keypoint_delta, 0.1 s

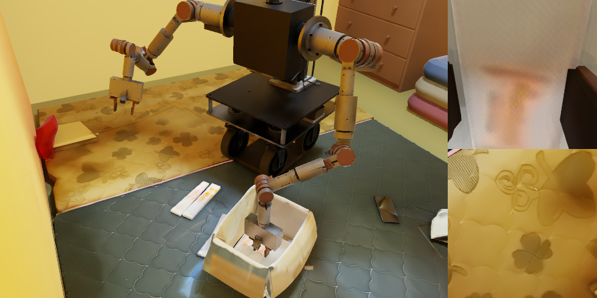R -467 851 1566, -20 96 -21, -98 -20 5, 72. L 149 1178 1016, 0 100 0, -78 0 63, 43. Camera 1210, 0 56 83, 100 0 0

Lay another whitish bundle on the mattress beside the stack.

R500500500496499500504501500 L500500500506500495494500505
